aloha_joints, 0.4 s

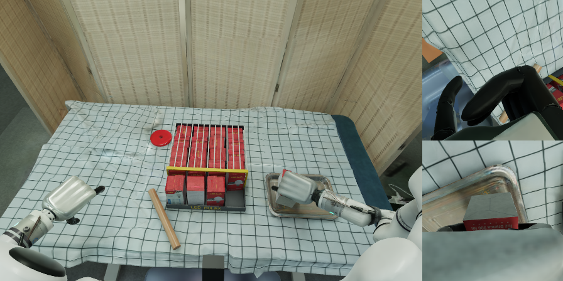R joints 43 -77 -17 -71 -100 69 -35, 386 -261 84, 27 -7 -96, 39 92 4, 57, tips -13 88 127, -26 138 140, -30 84 91, -39 83 66, -55 82 58. L joints -28 -60 30 -103 89 93 38, 281 357 168, 21 -7 -98, 84 -49 22, 88, tips 2 72 139, 14 150 148, 20 81 84, 34 84 73, 49 86 63. Camera -44 12 827, 66 -1 -75, 1 -100 2
[-0.480, -1.042, 0.531, -1.796, 1.559, 1.618, 0.662, 0.92, 0.002, 0.072, 0.139, 0.014, 0.150, 0.148, 0.020, 0.081, 0.084, 0.034, 0.084, 0.073, 0.049, 0.086, 0.063, 0.749, -1.345, -0.301, -1.246, -1.739, 1.207, -0.619, 0.60, -0.013, 0.088, 0.127, -0.026, 0.138, 0.140, -0.030, 0.084, 0.091, -0.039, 0.083, 0.066, -0.055, 0.082, 0.058]

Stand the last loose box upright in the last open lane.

[-0.480, -1.042, 0.531, -1.796, 1.559, 1.618, 0.662, 0.94, 0.002, 0.072, 0.139, 0.014, 0.150, 0.148, 0.020, 0.081, 0.084, 0.034, 0.084, 0.073, 0.049, 0.086, 0.063, 0.542, -1.288, -0.245, -1.625, -1.555, 1.221, -0.992, 0.49, -0.013, 0.087, 0.127, -0.026, 0.138, 0.140, -0.030, 0.084, 0.091, -0.039, 0.083, 0.066, -0.055, 0.082, 0.058]
